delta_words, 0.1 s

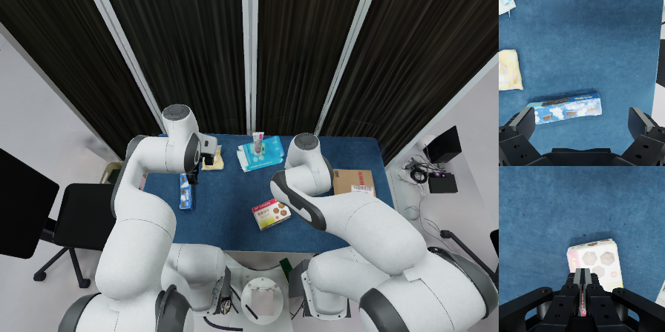R 156 953 409, 0 100 0, 22 0 -98, 1. L -200 857 430, -1 100 -3, -5 -3 -100, 85. Camera 1173, -1 88 47, 100 1 0

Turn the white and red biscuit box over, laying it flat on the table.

R left 30 down 21 near 4 ccw 2 close 1
